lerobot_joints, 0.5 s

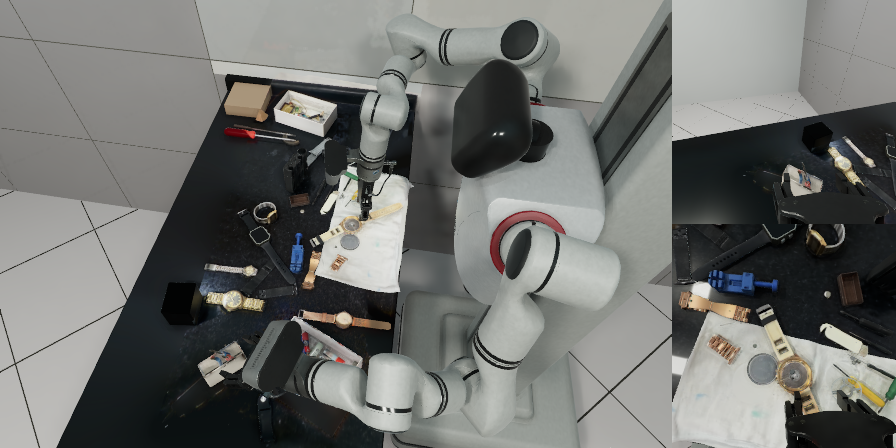R joints 56 88 -137 -105 -118 -91 246, 268 -144 45, 7 -3 -100, 24 -97 4, 50. L joints -10 -114 46 114 129 91 -149, 422 323 186, 76 -23 -60, -28 -96 1, 63. Camera 211 563 966, 10 -57 -82, -98 -17 0
{"right_j1.pos": 55.6, "right_j2.pos": 88.5, "right_j3.pos": -136.5, "right_j4.pos": -105.3, "right_j5.pos": -117.9, "right_j6.pos": -90.7, "right_j7.pos": 246.4, "right_grip.pos": 80, "left_j1.pos": -9.8, "left_j2.pos": -113.5, "left_j3.pos": 45.8, "left_j4.pos": 113.5, "left_j5.pos": 129.1, "left_j6.pos": 90.6, "left_j7.pos": -148.7, "left_grip.pos": 100}

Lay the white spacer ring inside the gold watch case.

{"right_j1.pos": 52.4, "right_j2.pos": 89.5, "right_j3.pos": -135.6, "right_j4.pos": -109.9, "right_j5.pos": -124.0, "right_j6.pos": -95.7, "right_j7.pos": 268.1, "right_grip.pos": 83, "left_j1.pos": -9.8, "left_j2.pos": -113.5, "left_j3.pos": 45.8, "left_j4.pos": 113.5, "left_j5.pos": 129.1, "left_j6.pos": 90.6, "left_j7.pos": -148.7, "left_grip.pos": 100}
